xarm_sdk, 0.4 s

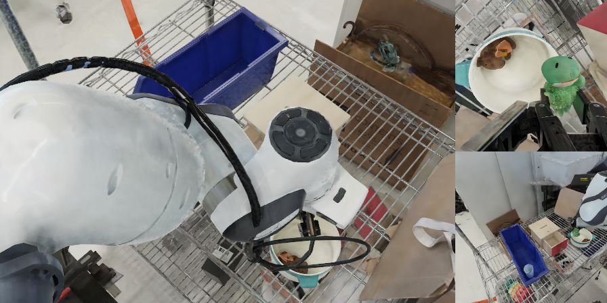R 669 -61 109, 24 3 -97, 58 80 17, 30. Camera 315 -229 903, 37 37 -86, 71 -71 0
arm.set_servo_cartesian([668.8, -60.9, 109.1, 170.1, 10.2, 142.2])
arm.set_gripper_position(297)

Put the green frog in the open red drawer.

arm.set_servo_cartesian([681.3, -4.6, 138.7, 176.0, 6.3, 159.2])
arm.set_gripper_position(0)
